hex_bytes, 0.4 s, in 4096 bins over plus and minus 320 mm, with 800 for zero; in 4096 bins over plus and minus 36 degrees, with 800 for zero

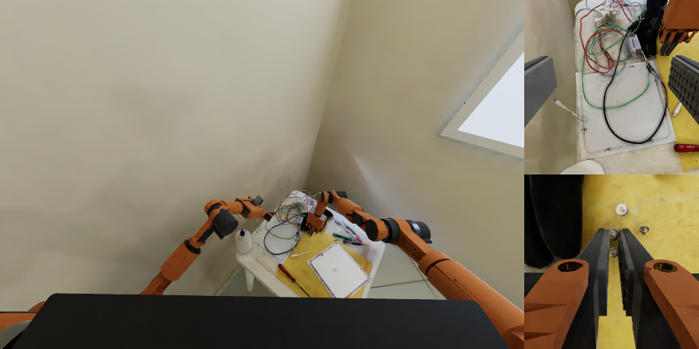R 273 948 495, 0 100 1, 70 0 -71, 6. L 19 664 463, 51 71 48, 69 0 -72, 73. Base. Camera 964, 0 70 72, 100 1 0

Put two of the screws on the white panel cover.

8187F076183081C754FA28268077E87FB80D7FD000801801804
